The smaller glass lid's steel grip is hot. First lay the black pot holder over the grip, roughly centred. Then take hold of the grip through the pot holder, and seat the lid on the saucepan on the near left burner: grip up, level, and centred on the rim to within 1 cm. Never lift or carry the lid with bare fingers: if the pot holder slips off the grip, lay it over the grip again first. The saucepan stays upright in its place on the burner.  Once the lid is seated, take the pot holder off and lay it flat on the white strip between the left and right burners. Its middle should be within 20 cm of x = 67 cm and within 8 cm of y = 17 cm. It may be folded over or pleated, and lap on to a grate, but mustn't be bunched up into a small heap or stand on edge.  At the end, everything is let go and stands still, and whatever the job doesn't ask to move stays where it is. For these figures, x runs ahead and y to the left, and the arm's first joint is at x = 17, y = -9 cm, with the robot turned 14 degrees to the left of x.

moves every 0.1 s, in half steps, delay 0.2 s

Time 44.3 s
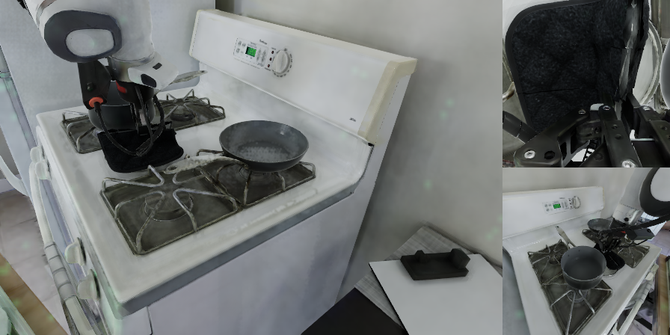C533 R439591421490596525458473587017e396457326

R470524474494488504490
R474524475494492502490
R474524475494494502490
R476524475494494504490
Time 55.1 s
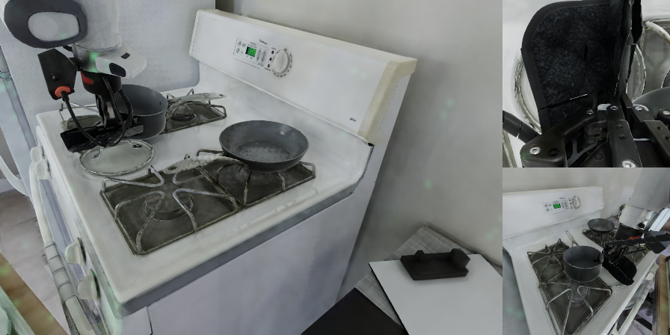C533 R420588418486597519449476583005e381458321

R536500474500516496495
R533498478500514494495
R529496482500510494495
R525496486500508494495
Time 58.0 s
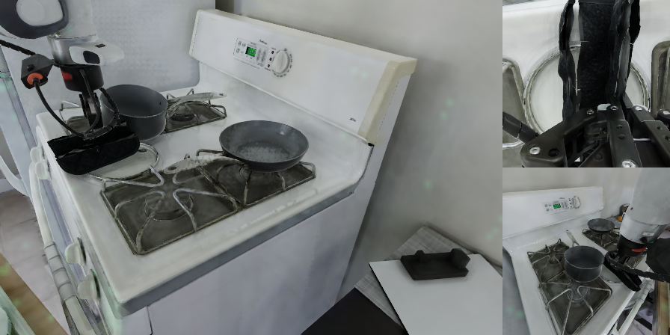C533 R416590412504600496451506587005e371461322

R496486508496500502521
R495480510496500502511
R495482510496500502508
R496484508
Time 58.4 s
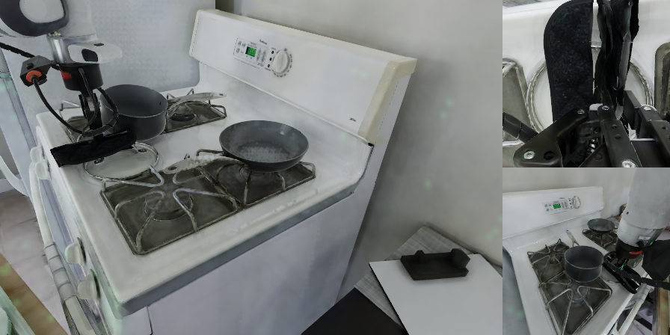C533 R416590412505600493451508587026e371461323

R498486506
R498488506
R498490506
R498490506
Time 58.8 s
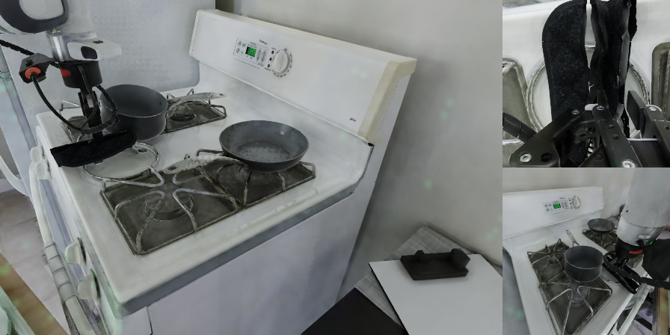C533 R416589412505600493451509587026e370462323

R500492506
R500494504
hold
hold
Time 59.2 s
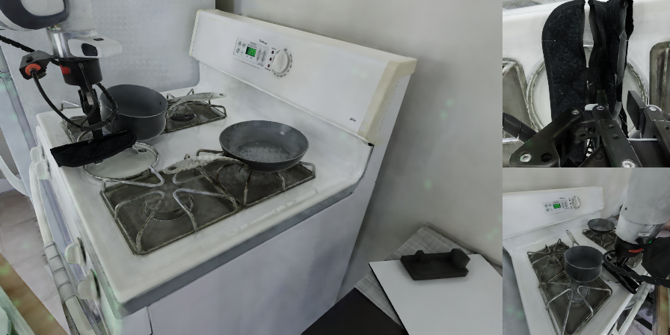C533 R416588413504600492452509587026e370462323

hold
hold
hold
hold
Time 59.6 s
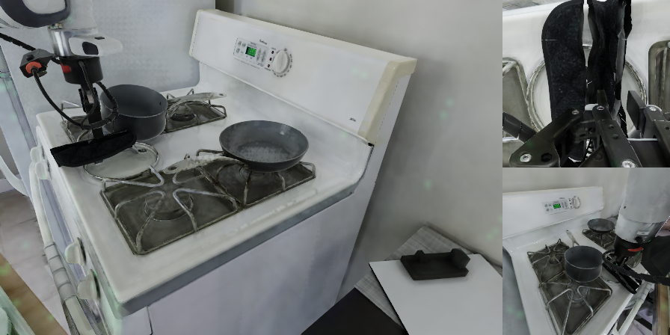C533 R415588413504600492452509587026e370462324

R504472500504494504500
R508444500508492506500
R524424507513482509514
R531420514515472511514
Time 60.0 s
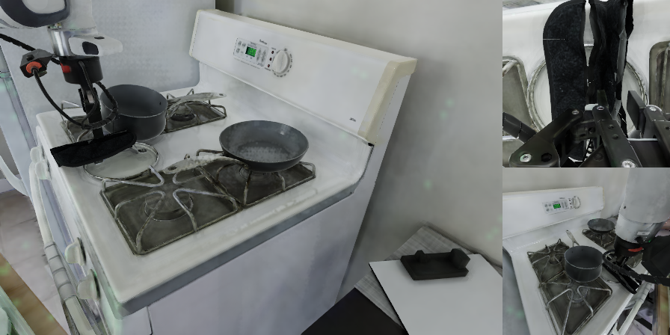C533 R417586413504600492450509586026e369462322

R545430521515464515512
R556442525515458517500
R562452526513454519500
R564460530511450519500
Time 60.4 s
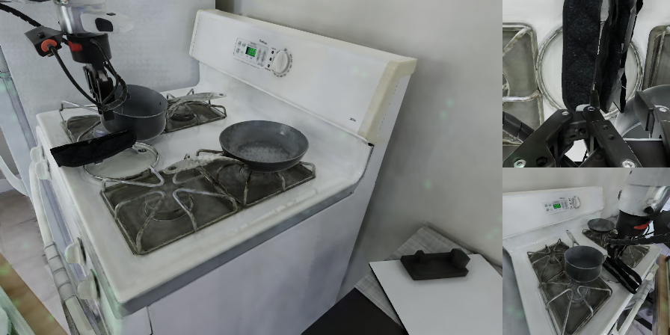C533 R425574415503600499436503577040e370461319

R560476538511450521500
R561490546509450521500
R558514559509454523500
R554530569512456525500
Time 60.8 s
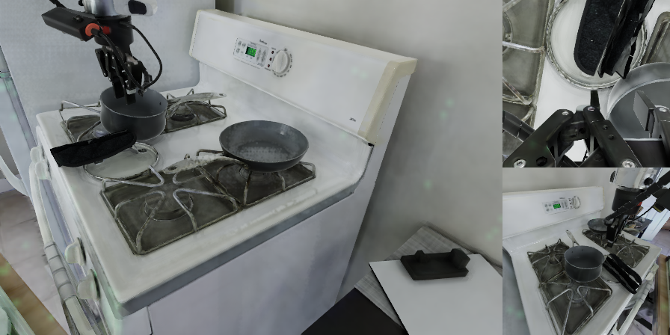C533 R435566420498600505419495558040e379459320

R545544575512462525500
R537550576511468523500
R528552570511474521500
R515544553509482517500
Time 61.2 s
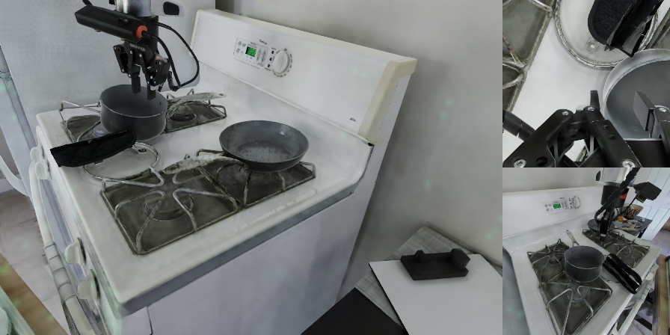C533 R443568428489599507409488540040e396457325

R511542545507486516500
R508538540507488512500
R508536536507488510500
R506536532507490510500
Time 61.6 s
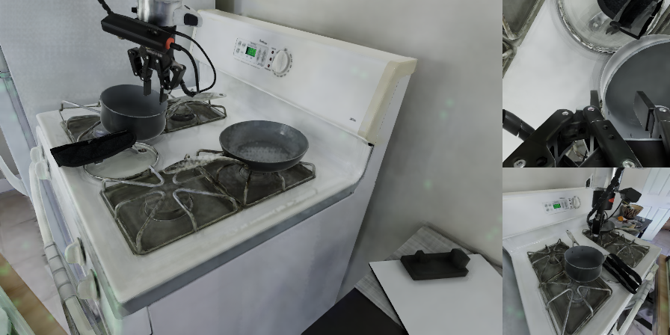C533 R446571434483598508407481532040e410458328

R506536530505490510500
R506536528505492510500
R504536526505492510500
R503538524505492510500
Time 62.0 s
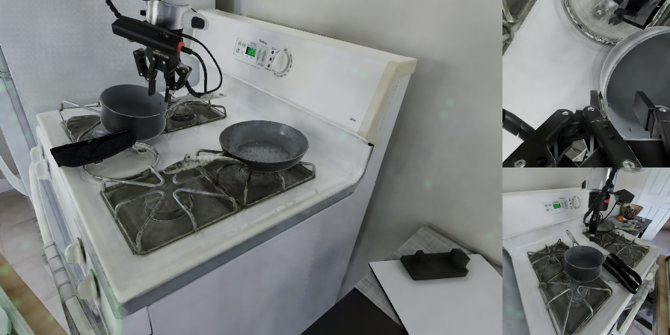C533 R448572437480598509406478526040e417460329

R501536518502494508500
R499534514502496506500
R496532508
R496530506
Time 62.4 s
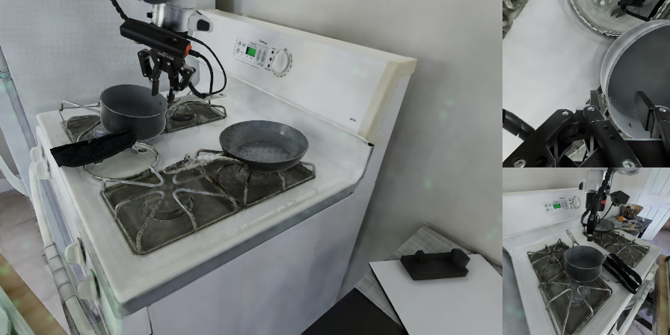C533 R448573439478597510406476524040e420461330

R494530504
R494530504
R496528504
R496522504
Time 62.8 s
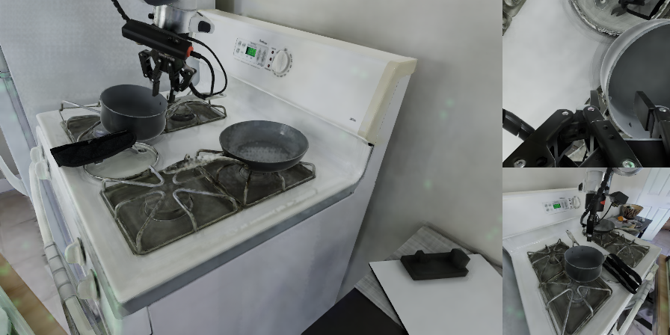C533 R448574439477597510406476523040e422461331

R498514500
R498506500
hold
R500496496
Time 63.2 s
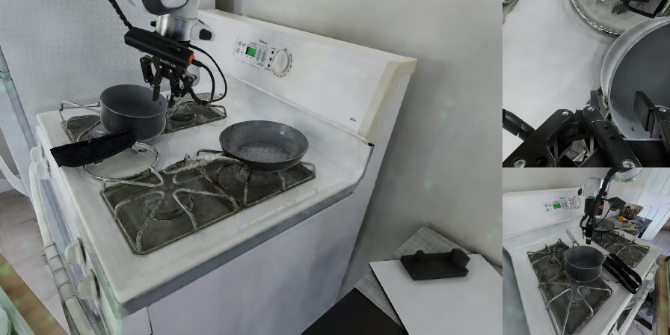C533 R448577440476596511406474523040e424462332

R500496496
R502496496
R502496496
R502496496
R502496496
R502496496
R502498496
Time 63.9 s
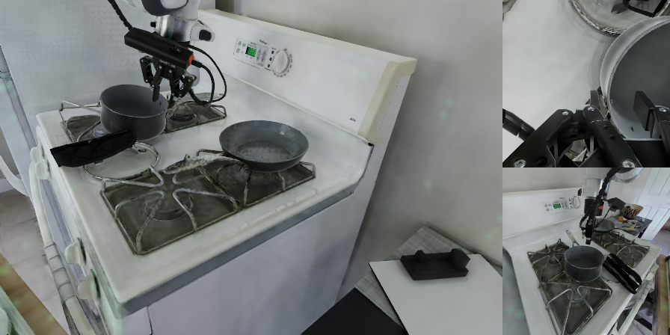C533 R448577440476596511406474523040e424462332

R500500494
R500502496
hold
hold
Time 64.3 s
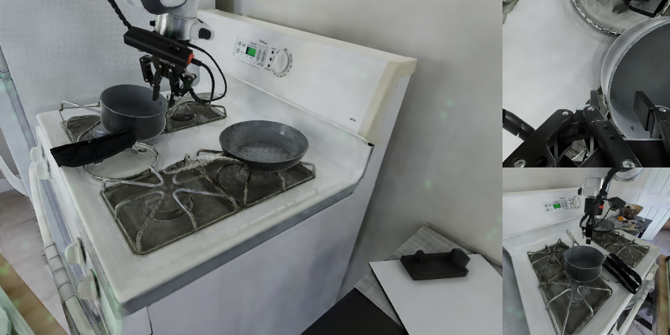C533 R448577440477597511406475523040e423462332

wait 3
R498510498498508500500
R494522496494514500500
R492532494492520500500
R490538497492522500500
R488540503496516500490
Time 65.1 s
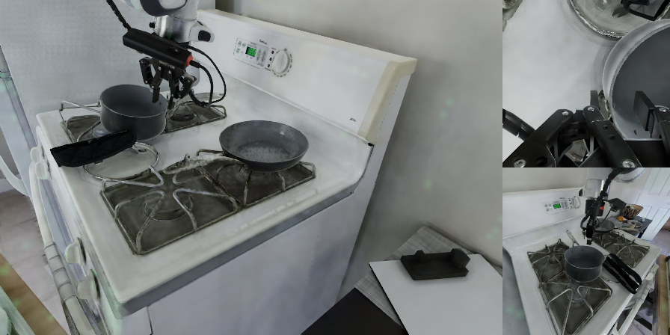C533 R448579438477597509407476529040e423462332

R488542509498510500490
R491532513498506500492
R491530515
R491528517
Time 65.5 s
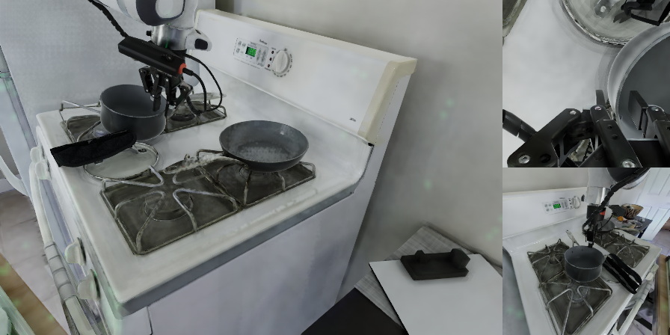C533 R447583437479597509408477533030e424463332

R491530517
R489530515
R489532515
R489530515
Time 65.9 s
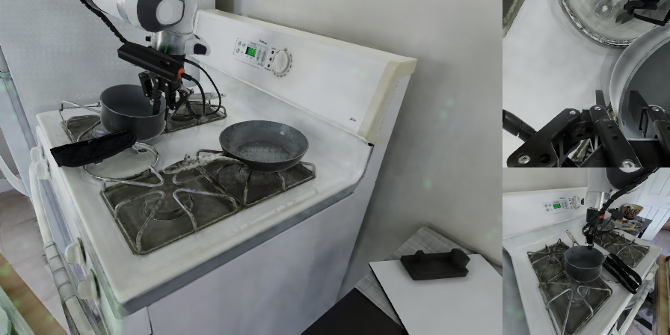C533 R446585438479597508408477533030e426463333

R491526515
R491520515500502504470
R493516514500502502470
R493512514500502502472
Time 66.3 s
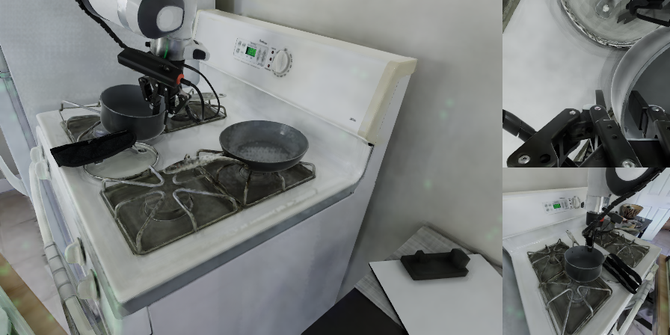C533 R446588438479597508409477533028e427464334

R495510514500502502483
R495510514500504502493
R495510512
R495510512
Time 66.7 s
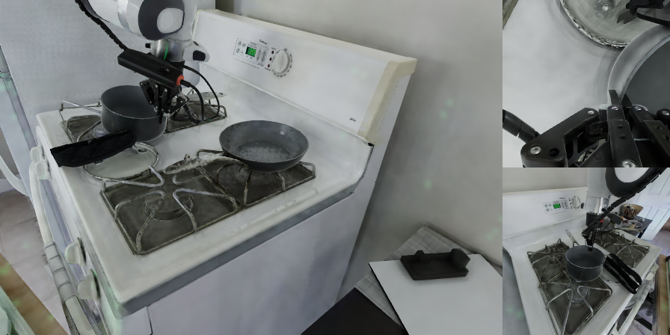C533 R446588438479597508409477534004e427464334

R493510512
R493510512
R493510512
R493508512
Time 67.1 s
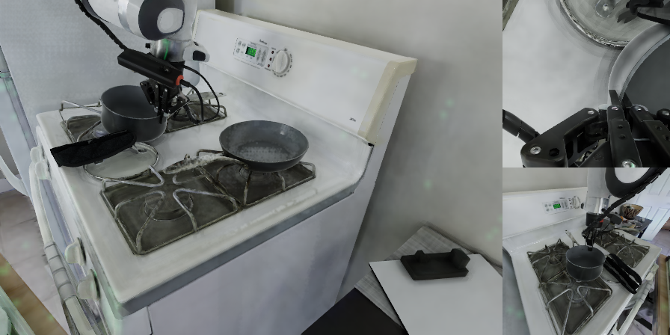C533 R446588438479597508409478534004e427464334

R493508512
R491508513
R491508513
R491508513
R491508513
R491508513
R491508513
R491508513
R491508513
R491504511
R491502511500500500496
R489496511
R489492511498500496496
R488486509498500496496
R486482507496500494496
R488478505496498494496
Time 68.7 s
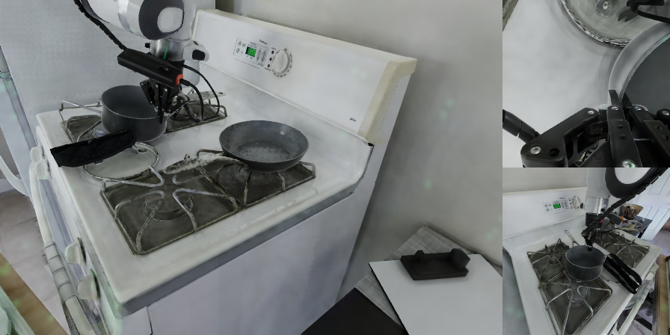C533 R446588439481598508408479534004e427465334

R488472503496498492496
R488468501494498492496
R486466501493498490496
R484464501493498490496
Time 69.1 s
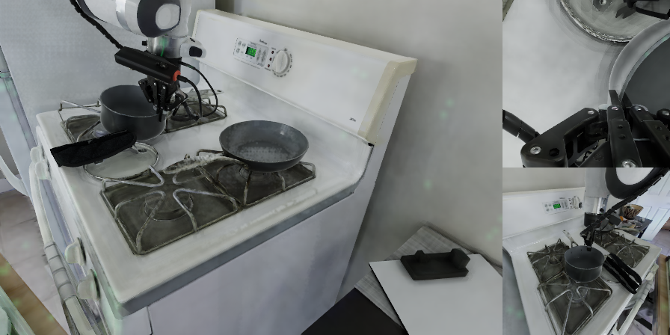C533 R445587440483598507408482534004e426464335

R484462503493498490496
R484462503493498490496
R484460503493498490496
R484462503495496490496
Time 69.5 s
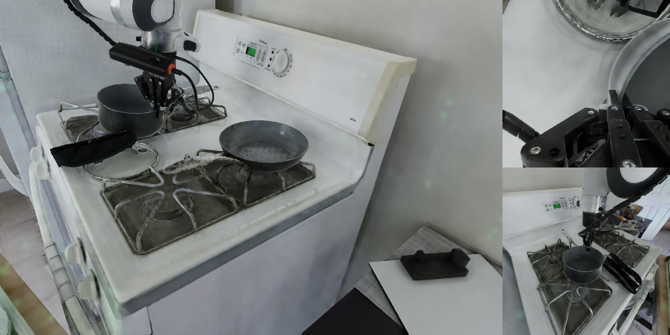C533 R443585441487599505407486533004e424464335

R484464503495496490496
R488468501496496492496
R486470501496496494496
R486472503496496496496
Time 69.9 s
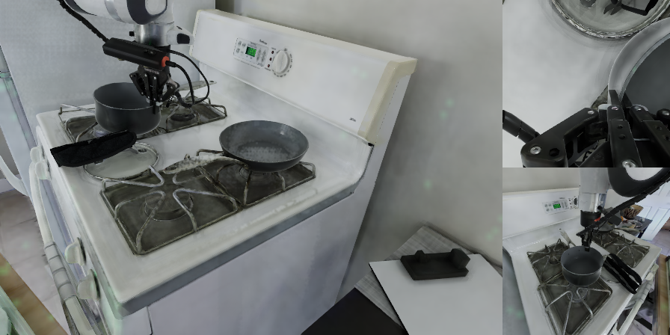C533 R441583443491599504406490531004e423463336

R488474501
R488476501
R486476503498496496496
R488478501
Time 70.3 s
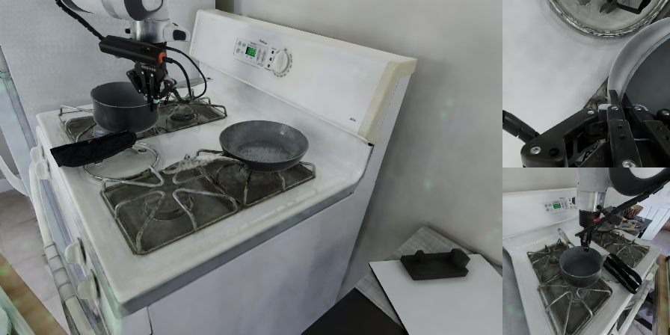C533 R439583443491600504405490530004e422463336

R490478499
R492480496
R494480496
R496480496
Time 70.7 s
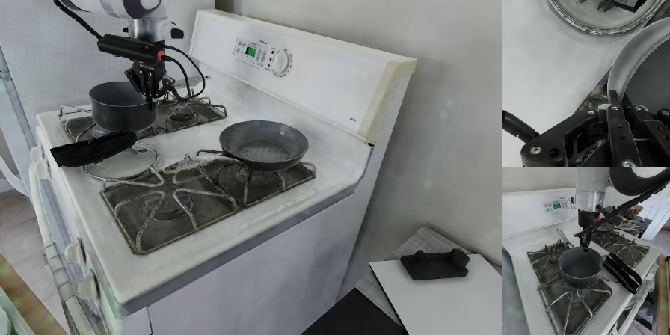C533 R438582444492600504405491529004e422463336

R496480496
R496480496
R498482496
R500488496
R502492498
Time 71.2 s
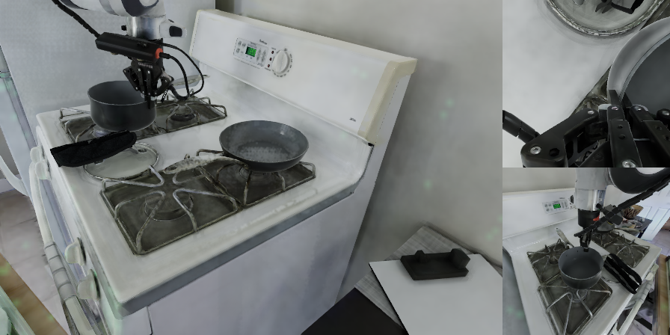C533 R437581444493600503404492528004e421463336

R504496500
R504498502
R504498504
R500496508
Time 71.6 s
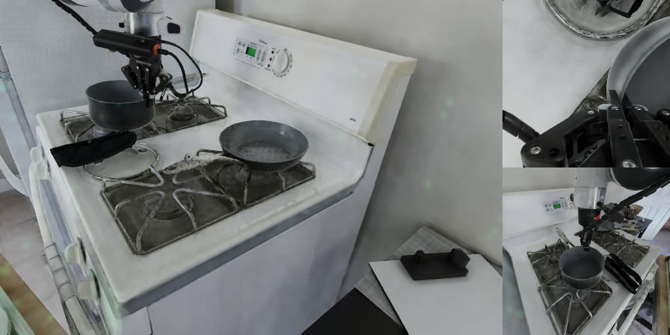C533 R438580443493600502404493528004e420462335

R497492512
R489496519502498504496
R485500523
R485508521502498508496
R487516519503500510496
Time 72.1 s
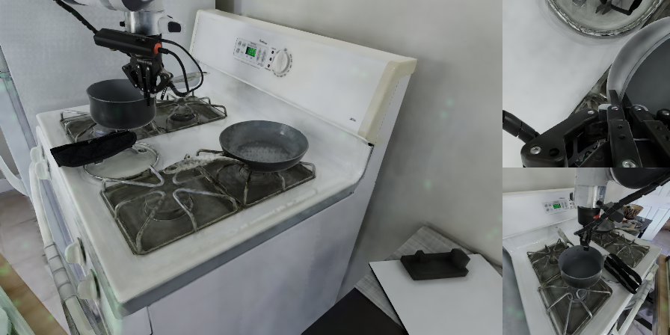C533 R438579444493600503404493528004e420462336

R491524517505500512496
R493528516505500514496
R495524516507500514496
R497526516509500515496
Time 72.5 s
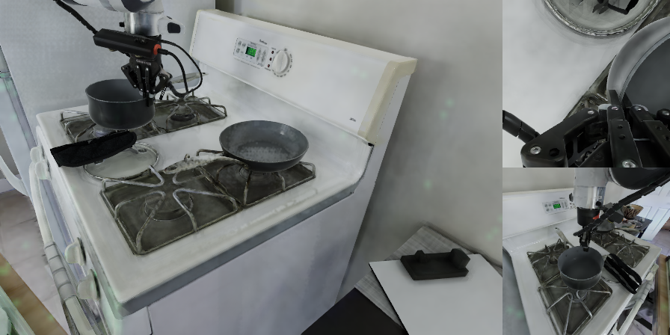C533 R437580444492600502404491528004e421463336

R497526516509498515496
R495528514509496515496
R493526512509494512496
R491520513509494510496
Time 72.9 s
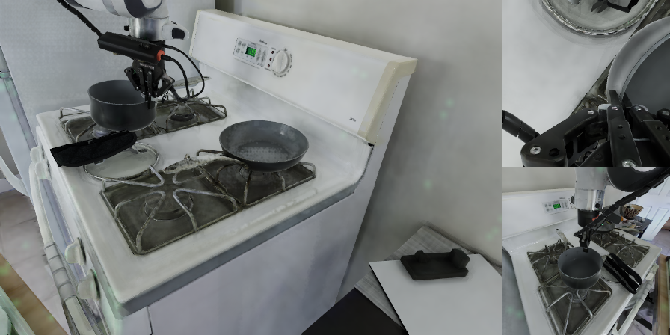C533 R438582444488599504405487530004e423464336

R489518513506494508496
R487516511506494508496
R487516511506494508496
R487516511506494508496
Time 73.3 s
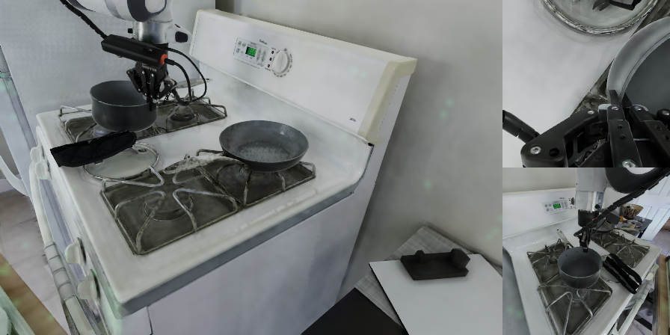C533 R438583444487599505406486530004e424464336

R488516509504496506496
R492512504
R494508502
R494506500
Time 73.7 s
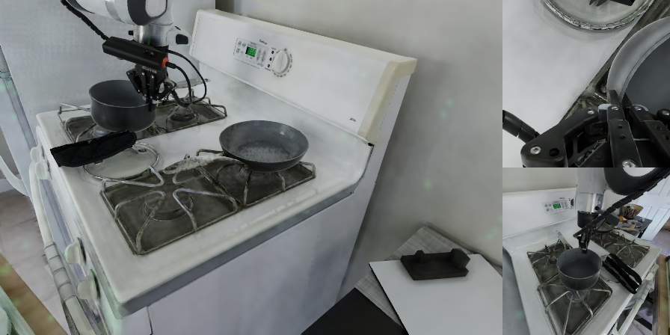C533 R437584446484599507405483528004e425465337

R494504498
R494504498
hold
hold
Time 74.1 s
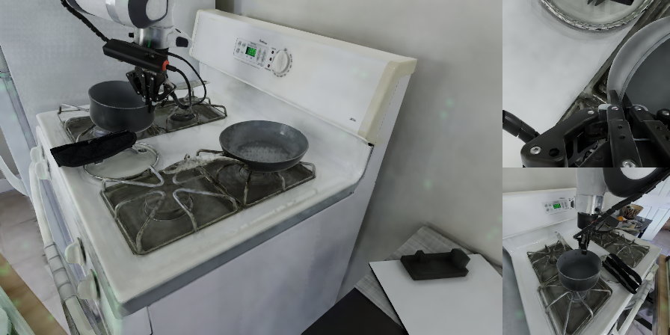C533 R437585446483598507405482527004e426465337

hold
R502500498500500502496
R504504498
R504504498500500504514
R504504498
R504502498
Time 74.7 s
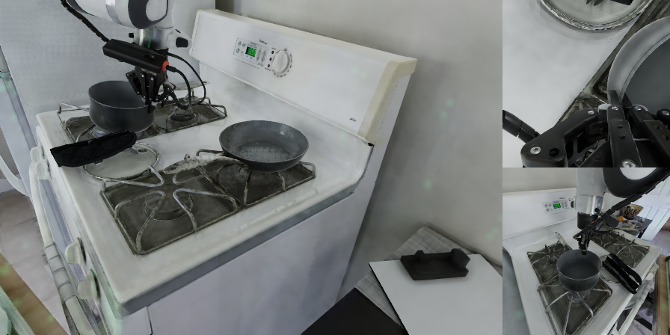C533 R437585446483598507406482527005e426465337

R506504498500500502494
R506504498500500500490
R506504498500500500492
hold
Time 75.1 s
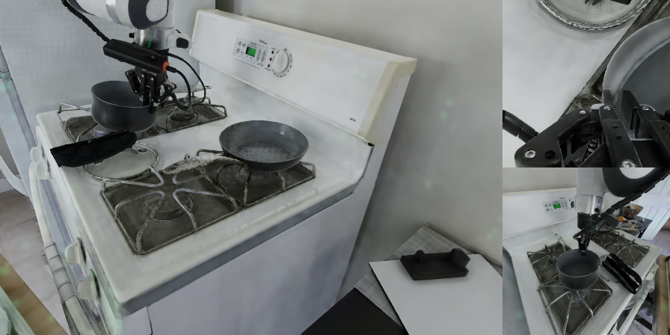C533 R437585446482598508406481527008e427465337

hold
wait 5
R500500500500500500506
R500500500500500500506
R500500500500500500505
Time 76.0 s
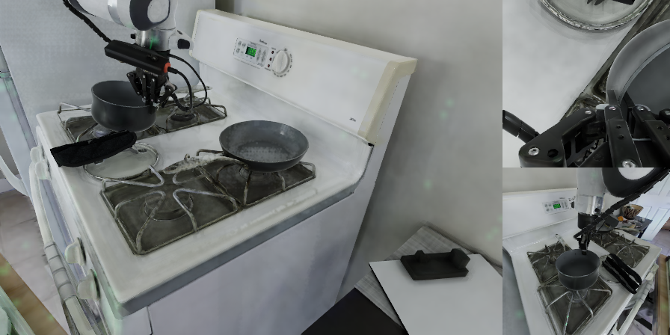C533 R437585446482598508406480527009e427465337

hold
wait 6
R500500498500500500508
R500500498500500500508
R500500498500500500506
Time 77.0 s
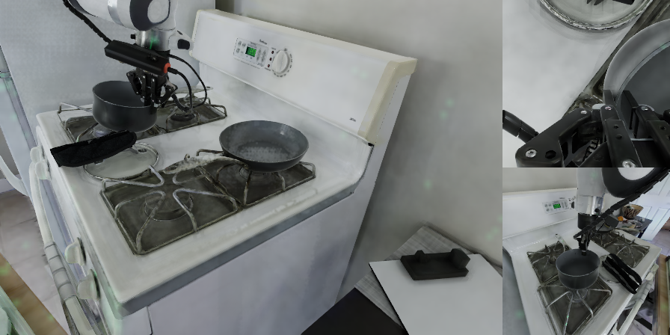C533 R437586446482598508406480527016e427465337

hold
hold
hold
hold
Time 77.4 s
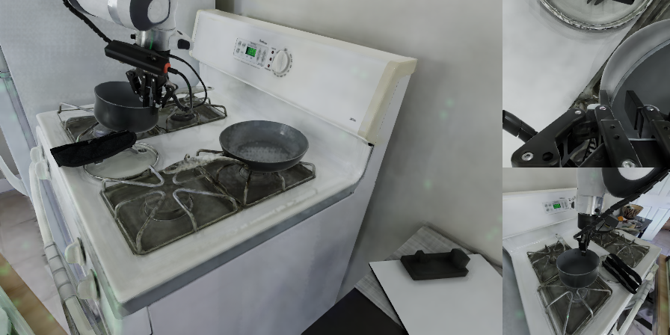C533 R437586446482598508406480527022e427465337

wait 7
R504498500496504502492
R508498498490508505492
R510498497486512505484
R510496499484516507490
R508498504486514507488
R504498508490510505494
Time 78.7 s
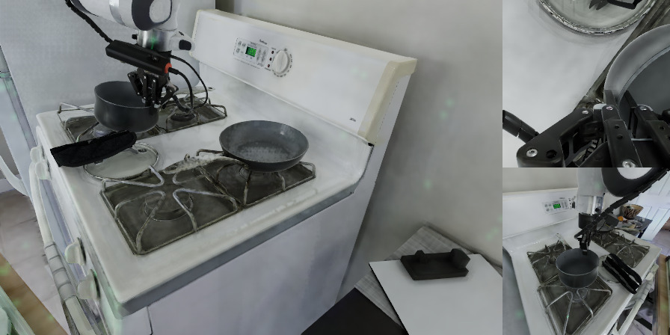C533 R438586444481598505407480530006e428466337

R503496510492508502495
R501496510494506502495
R501496510494506502495
R501496510494506502495
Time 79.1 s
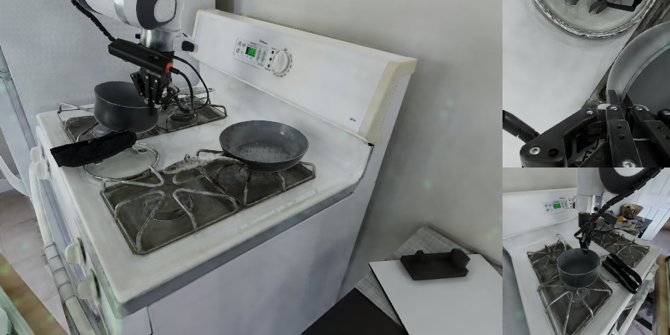C533 R439586444479598504408479533006e429466337

R501498510494504500495
R501498510
R502498508
R502498506
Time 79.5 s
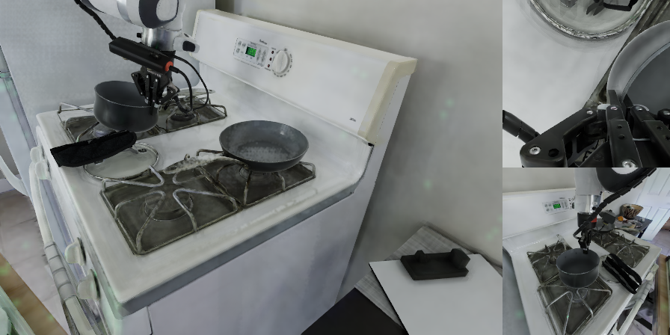C533 R438585445478598502409479536006e429467338

hold
hold
hold
R502500496
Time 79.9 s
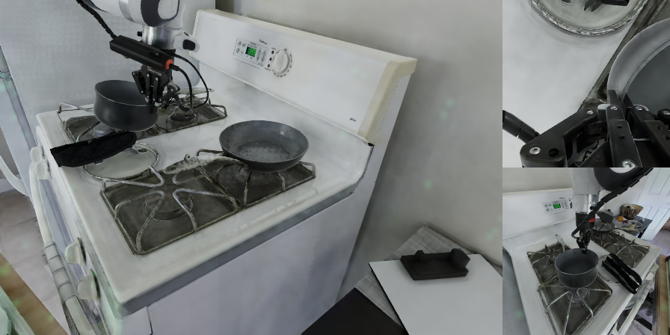C533 R438585446479598501409479536006e430467339

R502500496
R502500496
R502500496
R502500496
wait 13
R496492498504500498495
R494484496506500494495
R486478495509500489495
R478472495511500487495
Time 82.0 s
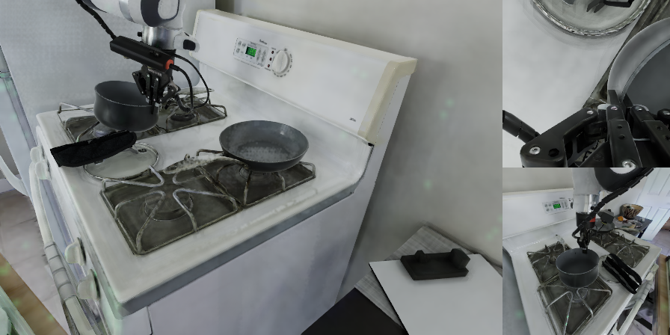C533 R439585445480598501409481536005e428467338

R467472492511500489495
R461476490510502491495
R467480492508504494495
R472486496508504498495
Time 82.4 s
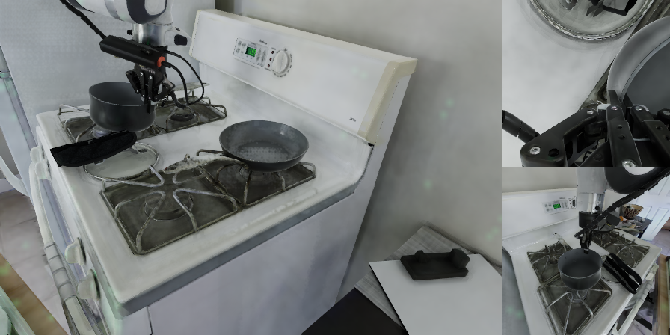C533 R436583443486599504407485533005e423464336

R474490498508504500495
R476492501506504502495
R478492503506504502496
R480496507506504504496
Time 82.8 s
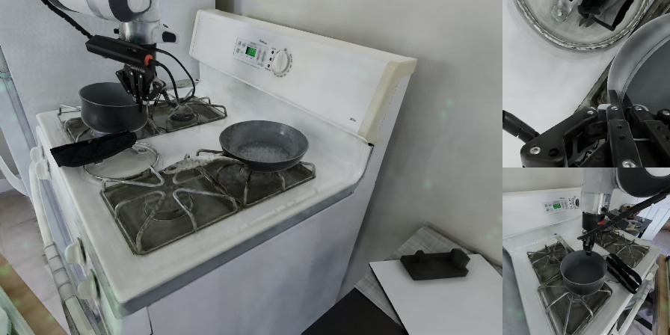C533 R433583440489599505407488534005e418461334

R483500509506504504496
R485506509504502504496
R485510511504502504496
R485510511504502506496
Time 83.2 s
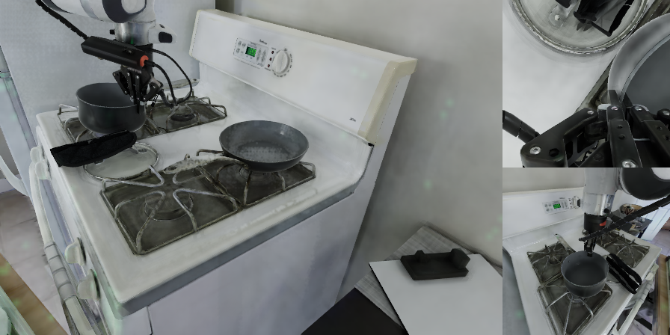C533 R432583440490599506407488534005e416461333

R485510511504502506496
R485508511504502506496
R485508511504502506496
R485508511502502506496
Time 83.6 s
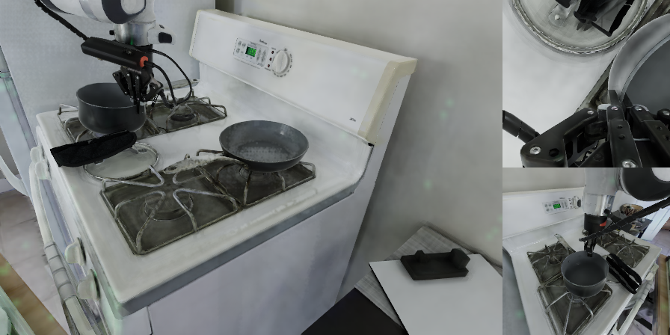C533 R432583440490599506407488534005e416461333

R485508511502502506496
R485506511502502506496
R487506509
R488506509
R492504506
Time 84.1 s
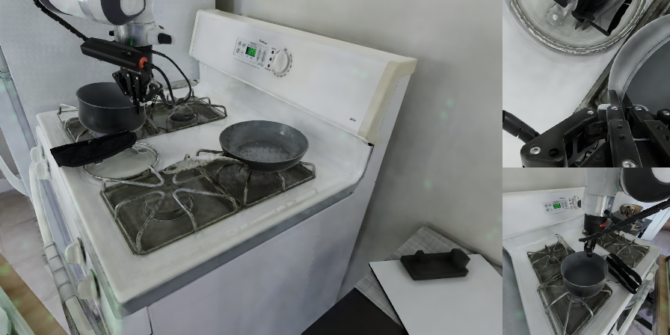C533 R431584440489599507407487534005e416461333

R494502504
R494502504
R494502504
R498500502
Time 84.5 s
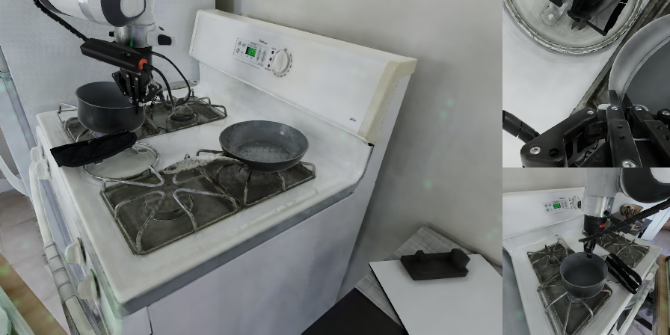C533 R431584441488599508407486535005e417461333

R502498498500500500496
R504498498
R504498498
R502498498500498498514
R502498498500498498512
R504498498500498498511
R504496498500500498509
R510496497
